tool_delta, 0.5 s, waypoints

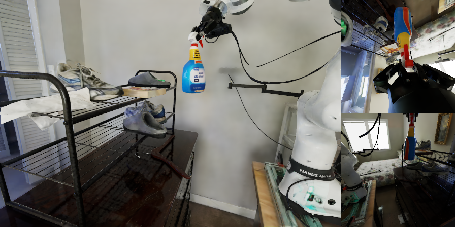R 103 -128 805, -55 69 -47, 58 -9 -81, 34. Camera 436, 1 27 96, 100 -5 0

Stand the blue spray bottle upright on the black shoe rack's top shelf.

R406407512533499529466
